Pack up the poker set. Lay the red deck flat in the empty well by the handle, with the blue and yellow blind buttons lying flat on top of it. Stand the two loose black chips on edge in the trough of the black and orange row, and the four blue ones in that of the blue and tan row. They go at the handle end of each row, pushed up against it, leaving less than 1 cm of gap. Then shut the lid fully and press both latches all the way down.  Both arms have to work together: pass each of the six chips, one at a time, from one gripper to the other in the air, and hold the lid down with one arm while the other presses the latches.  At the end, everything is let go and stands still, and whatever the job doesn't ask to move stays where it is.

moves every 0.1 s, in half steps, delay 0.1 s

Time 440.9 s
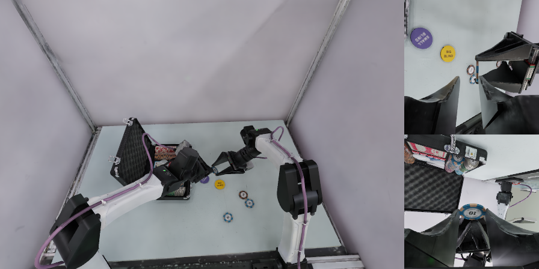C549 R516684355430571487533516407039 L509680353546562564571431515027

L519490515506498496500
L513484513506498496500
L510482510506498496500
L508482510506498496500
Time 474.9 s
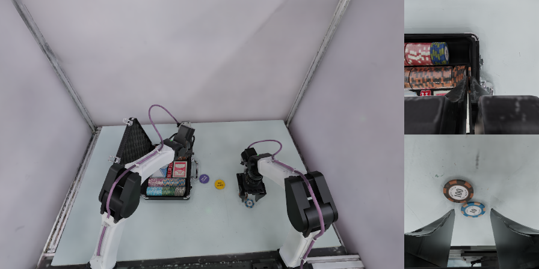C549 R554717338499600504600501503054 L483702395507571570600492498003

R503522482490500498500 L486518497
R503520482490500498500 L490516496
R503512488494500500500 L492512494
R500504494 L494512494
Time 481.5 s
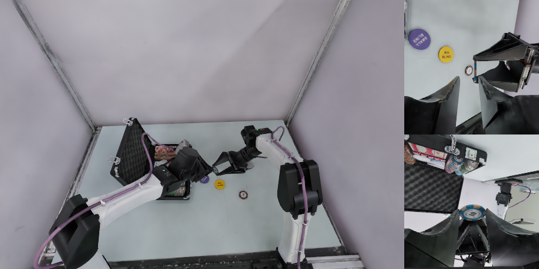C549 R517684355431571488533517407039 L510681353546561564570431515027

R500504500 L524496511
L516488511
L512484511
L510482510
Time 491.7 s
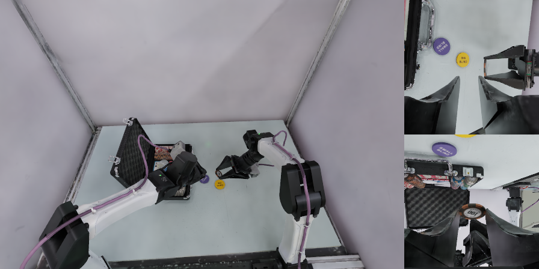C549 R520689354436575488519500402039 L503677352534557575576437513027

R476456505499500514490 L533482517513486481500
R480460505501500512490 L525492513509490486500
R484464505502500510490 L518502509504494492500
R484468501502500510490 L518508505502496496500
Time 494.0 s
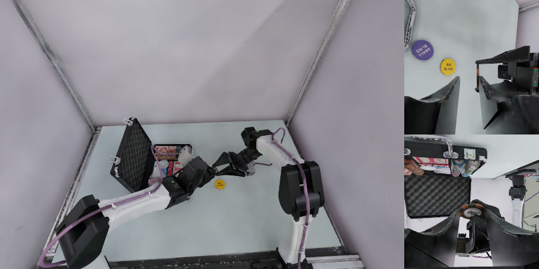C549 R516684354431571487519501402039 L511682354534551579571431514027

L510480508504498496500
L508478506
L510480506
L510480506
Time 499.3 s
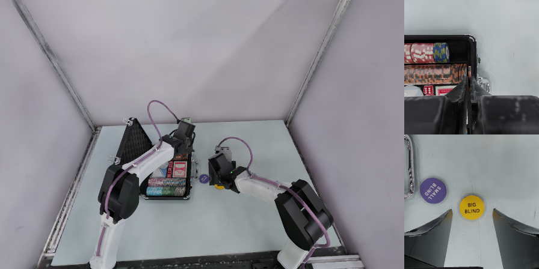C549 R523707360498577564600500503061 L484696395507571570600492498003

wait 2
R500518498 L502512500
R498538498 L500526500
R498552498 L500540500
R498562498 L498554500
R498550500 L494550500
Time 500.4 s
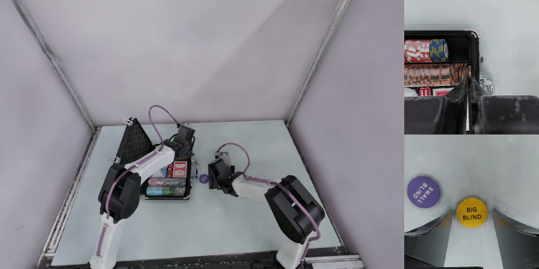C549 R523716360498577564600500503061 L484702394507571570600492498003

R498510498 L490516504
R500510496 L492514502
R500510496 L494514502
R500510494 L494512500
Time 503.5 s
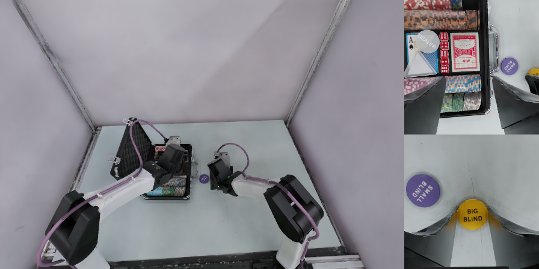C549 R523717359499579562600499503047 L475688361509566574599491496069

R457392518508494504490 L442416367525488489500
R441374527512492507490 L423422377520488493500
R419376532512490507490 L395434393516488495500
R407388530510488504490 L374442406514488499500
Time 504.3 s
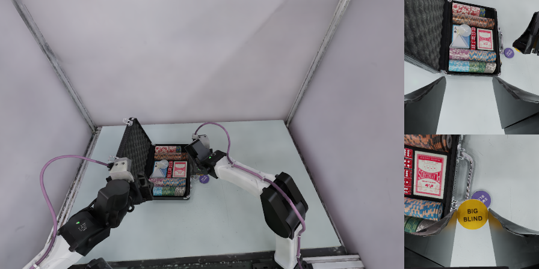C549 R495695366488578561598502517047 L440661330506541591597477504069

R401500530504492496490 L399500478498514508500
R411504532506494498490 L429512485494522508500
R429510529508496500490 L466514489494528504500
R445514526508498500490 L488510491496528502500
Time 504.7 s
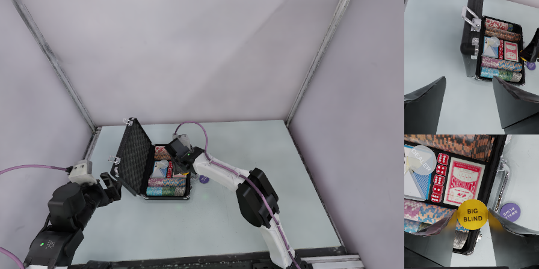C549 R479700369485580559597501524047 L420659329499540592597480510069

R461512522510500500490 L510506494498526500500
R471506523510502502490 L520506495498522500500
R479494521512504503490 L522508495498518500500
R481486523514504505490 L516508495496512500500
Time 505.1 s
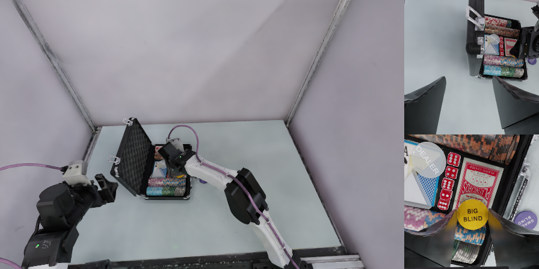C549 R475707369486581557597499525047 L420659328506539592598480502069

R483476523514504507490 L512508497496508500500
R485474521514504507490 L508504496496506498500
R487474521514502505490 L506504496
R487472519514502505490 L504504498
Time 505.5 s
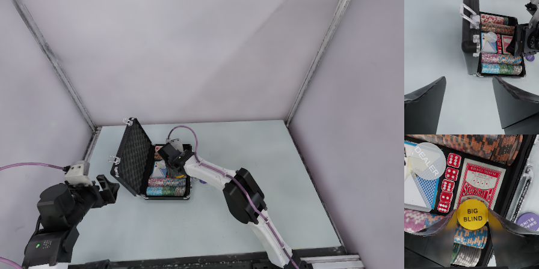C549 R475708369486581557597499524047 L421660328509540591598480499069

R487474519514502505490
R487474519514502505490
R487474519514502505490 L498496500
R491476520512502505490 L498494500
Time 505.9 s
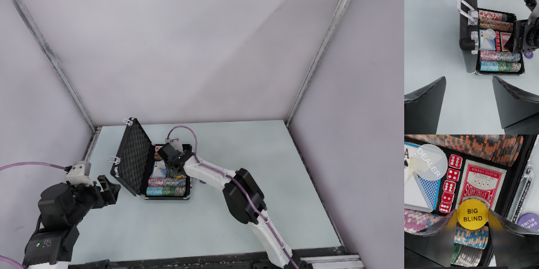C549 R474707370486580559597499524047 L421661328510542590598479498069

R495480516508502504490 L498494500
R500488510 L500494500
R502492504 L500494500
R502496500 L500494500
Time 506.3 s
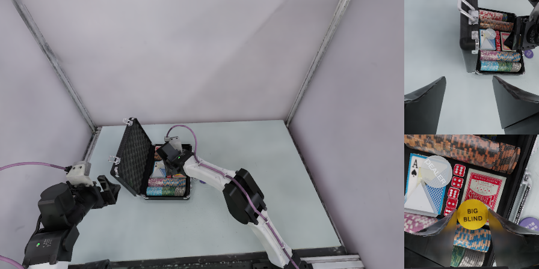C549 R472705372485577562597500523047 L421661328510542590598479499069

R504496500 L500494500
R504496500 L500494500
R504496500 L500494500
R504496500 L500494500
R502496500 L500494500
R502496498 L498494500
R502496498 L498494502
R500496498 L498496502
R500496498 L500496502
R500496498
hold
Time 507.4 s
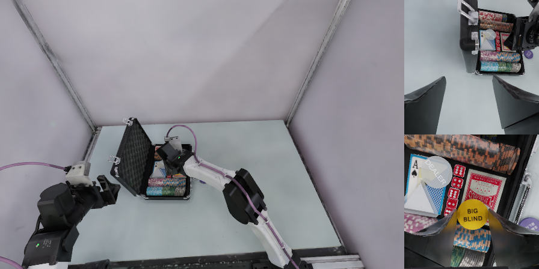C549 R472705372485577562597500523047 L421660328510541591598479499069

hold
R500496498
R500496498
R500504498
R500508500
R498518500
R498528502
R498532502
R498538502502500500490
R500540500
R502538498
R502528500
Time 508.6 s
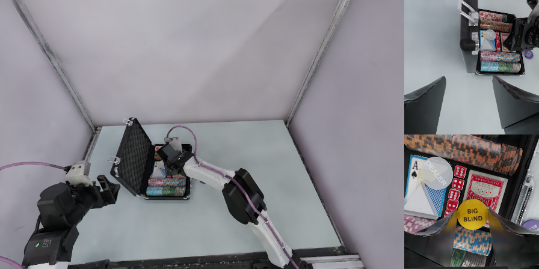C549 R472707372484576563597501523047 L421660328510541591598479499069

R502526500
R504528500
R504528500
R504526498
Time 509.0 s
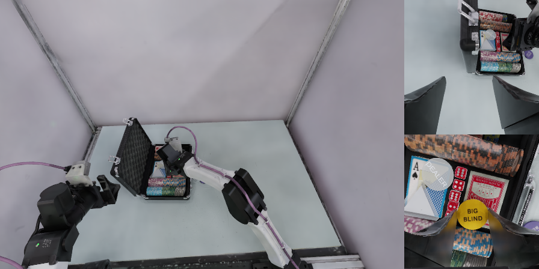C549 R472707372484576563597501523047 L421660328510541591598479499069

R502520498
R502518500
R504514500
R504512502
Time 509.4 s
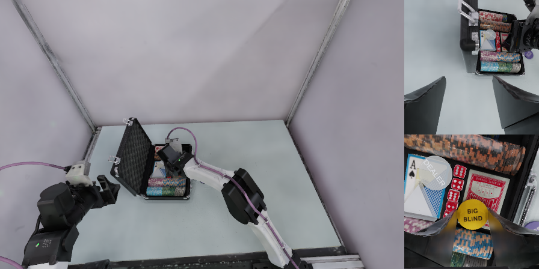C549 R472708372484576563597501523047 L421660328510541591598479499069

R504514500
R502512498
R502510498
R502504500
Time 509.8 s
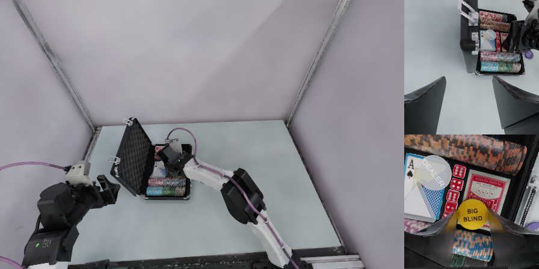C549 R472710372485576563597501523047 L421660328510541591598479499069

hold
hold
hold
R500498498498500500514
R500498500498500500509
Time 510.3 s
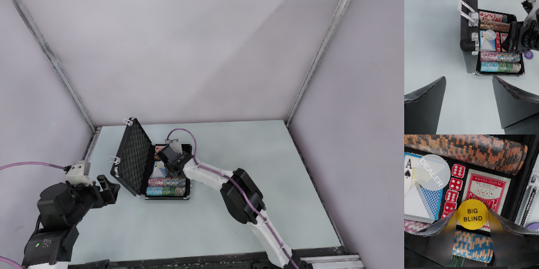C549 R472710372485576563597500523048 L421660328510541591598479499069

R500492498498500500506
R500488498
R500472498
R500458500
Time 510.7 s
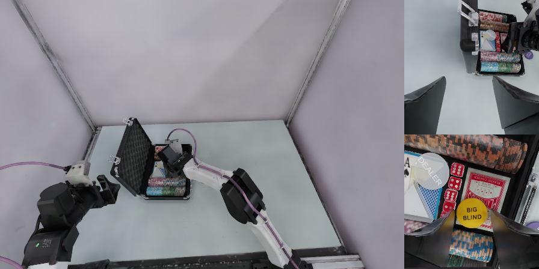C549 R473710372486577562597499523055 L421660328510541591598479499069

R504438500502490502500
R510426498502482504500
R530416493502464502507
R544398490502450506507
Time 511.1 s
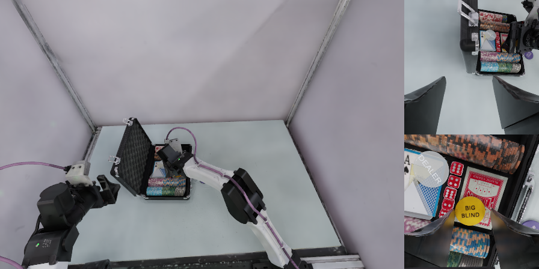C549 R474708372484578560596497529056 L421660328510541591598479499069

R563396485504430506506
R565398487505414512500
R565424483505400512500
R563448477505392512500
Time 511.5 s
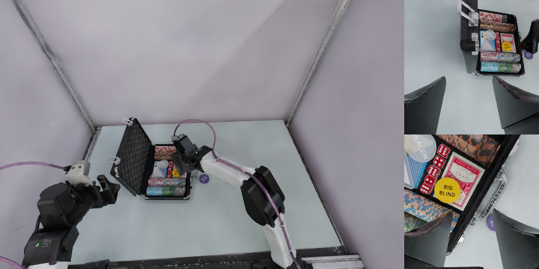C549 R489698370469580551583497555061 L421660328510541591598479499069

R553476474506398510500
R543492468506404510500
R527500469505420512500
R517502469505434514500
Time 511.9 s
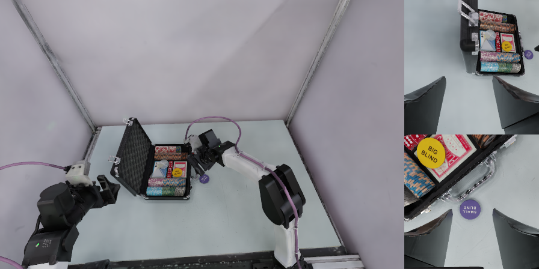C549 R502701369453582533556499583061 L421660328510541591598479499069

R503500472505452514500
R495496478505468516500
R487486485507478516500
R486480493507486516500
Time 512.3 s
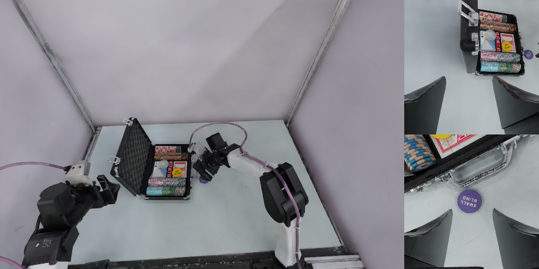C549 R505707366448582524542500591061 L421660328510541591598479499069

R484472497507490516500
R484466499507492516500
R484464497505492516500
R484464495505492514500
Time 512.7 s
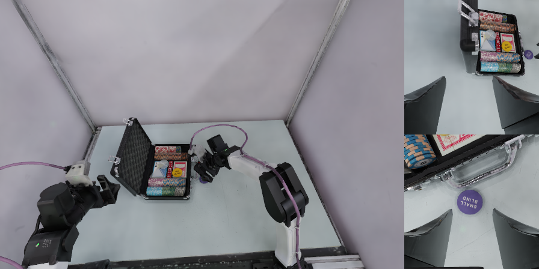C549 R505708366447581524540499591061 L421660328510541591598479499069

R484464495503494514500
R484464495503494514500
R486466495503494512500
R490474498502496510500
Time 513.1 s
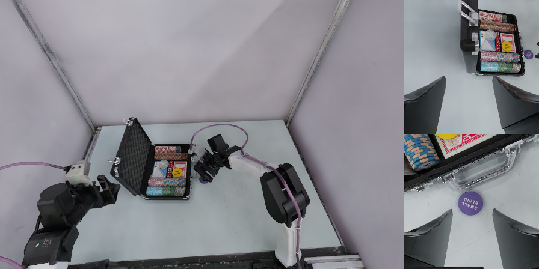C549 R504705366443579524539500592061 L421660328510541591598479499069

R494488498500498506500
R498502496
R500508498
R502510498
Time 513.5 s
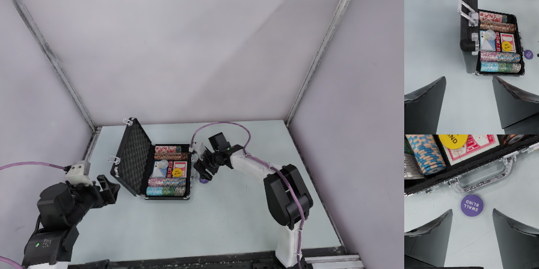C549 R503703366440577524538500593061 L421660328510541591598479499069

R502508500
R502508500
R502508500
R502506500
R502506500
R502506500
R502506500
R502522500
R502536502
R500560502
R500576506
R500570506
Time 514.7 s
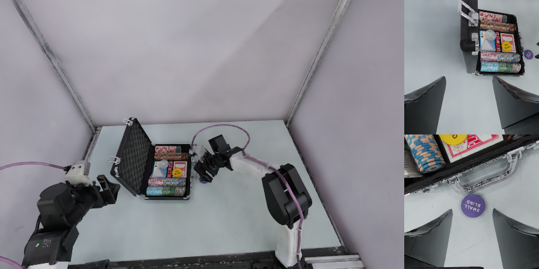C549 R503707365441577523538501593061 L421660328510541591598479499069

R498556508
R497534512
R495520514506500502500
R497514512
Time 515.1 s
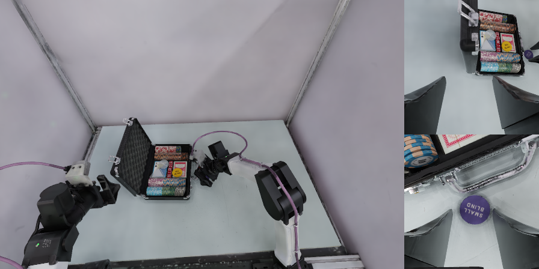C549 R503716365441577523538501593061 L421660328510541591598479499069

R500512506
R500510504
R502510502
R502510502
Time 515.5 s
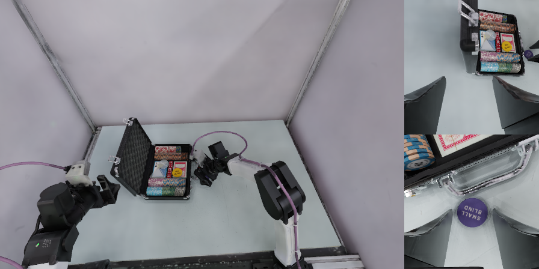C549 R503716366440577524538500593061 L421660328510541591598479499069

R502510500
R502510500
R500508500
hold
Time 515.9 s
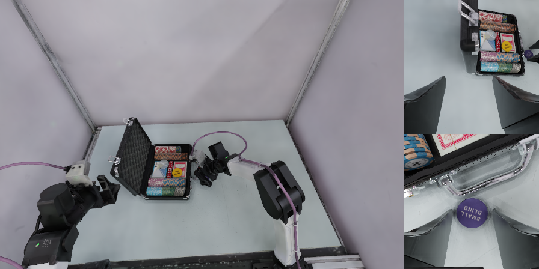C549 R503717366441577524538501593061 L421660328510541591598479499069

hold
hold
hold
R502500500500500500474
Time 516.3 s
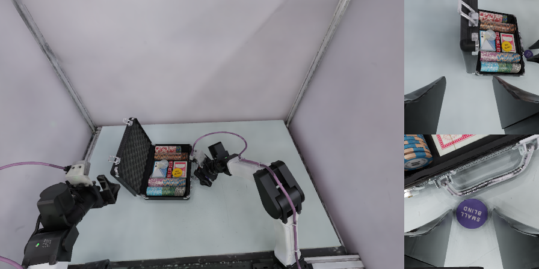C549 R503717366440577524538500593061 L421660328510541591598479499069

R500500500500500500474
R502500500500500498481
R502500498500500498490
R502494498500500498490
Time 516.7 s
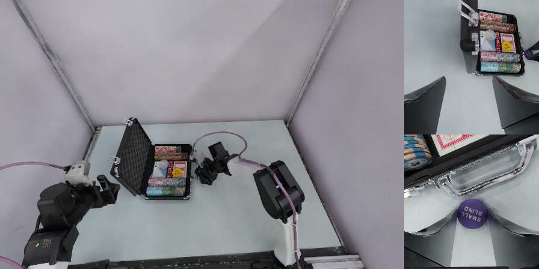C549 R503717366440577524538500593047 L421660328510541591598479499069

R500488498500500500490
R500474500
R498458500500502500490
R492430506500510500490
R484404509500518500490
R465378526502532502490
R444360538506544504490
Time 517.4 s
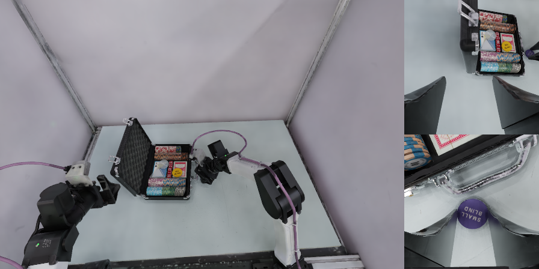C549 R504715367443579524541502591047 L421660328510541591598479499069

R422366547506556504490
R412384550504568504490
R414428552500572504490
R422480553494572502490
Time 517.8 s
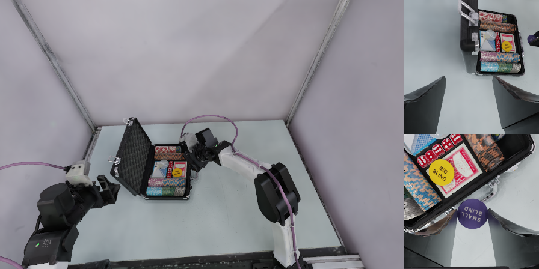C549 R491696375448575540560498580047 L421660328510541591598479499069

R444526542490562498490
R456538536490554498490
R473528525496540500490
R477512519502528502490
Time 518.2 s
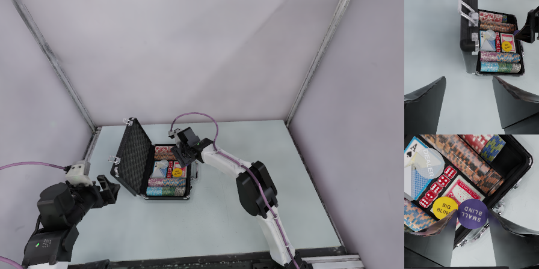C549 R480703381461578548578500563047 L421660328510541591598479499069

R483496513506518504490
R481486513508512506490
R479478513508508506490
R479476513510506506490
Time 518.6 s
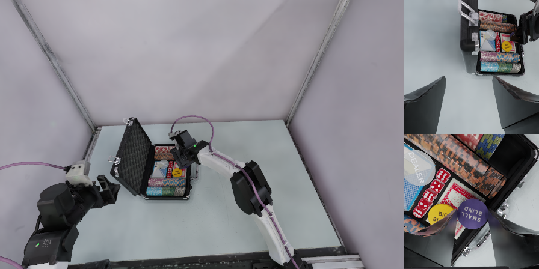C549 R480707381466580549582500557047 L421660328510541591598479499069

R479474511510504506490
R479470511510504506490
R479468511510504508490
R480470509508504506490
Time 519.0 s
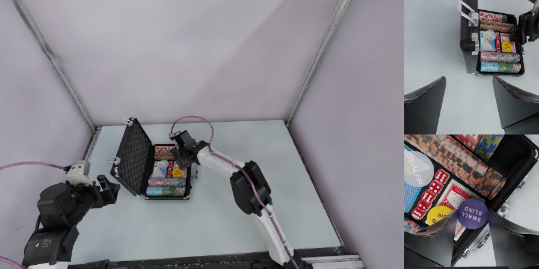C549 R480708382466580550583500556047 L421660328510541591598479499069

R482470509508504506490
R486472509508502506490
R494484506
R502492504
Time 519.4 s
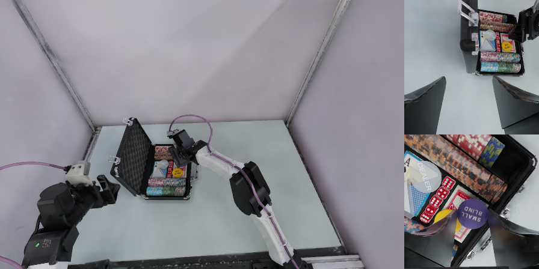C549 R477705383465577553583500556047 L421660328510541591598479499069

R504494502
R504496500
R504496500
R504496500
R504496498
R504496498
R504496500
R504496498
R504498498
R502498498
R502496498
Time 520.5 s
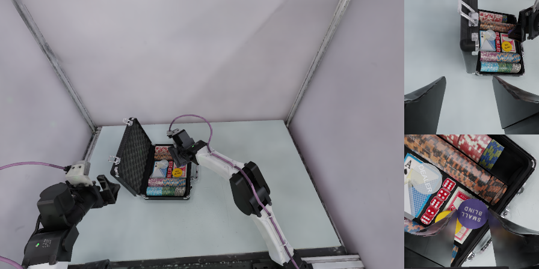C549 R477705383465577553583500555047 L421660328510541591598479499069

R500494498
R500494498
R500494500
hold
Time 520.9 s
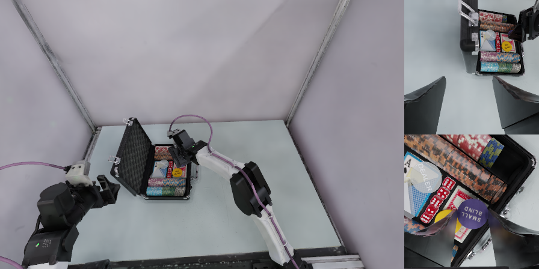C549 R478705383465577553583500555047 L421660328510541591598479499069

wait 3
R498508500
R498514502
R498524502
R498534502
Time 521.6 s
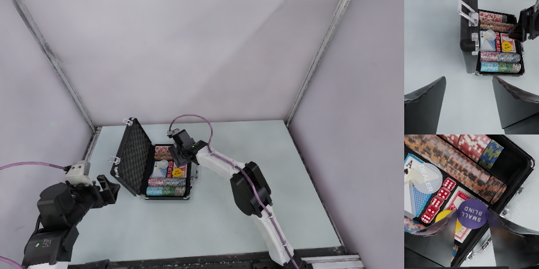C549 R477704383464577554583500555047 L421660328510541591598479499069

R498538500
R498538502
R498534502
R500532500
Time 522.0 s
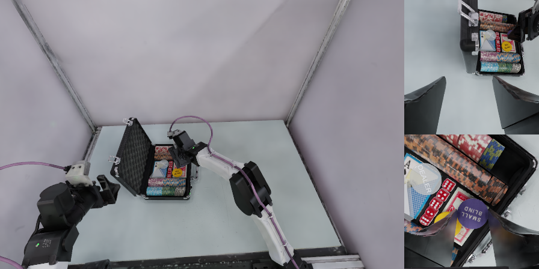C549 R477706383463576554583500555047 L421660328510541591598479499069

R500532498
R502534496
R502532496
R502532496
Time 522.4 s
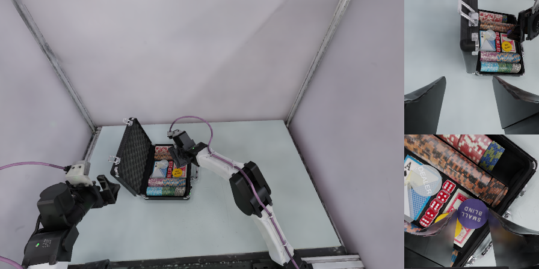C549 R477706383463575555583501555047 L421660328510541591598479499069

R502530498
R500528498
R500526498
R500522498
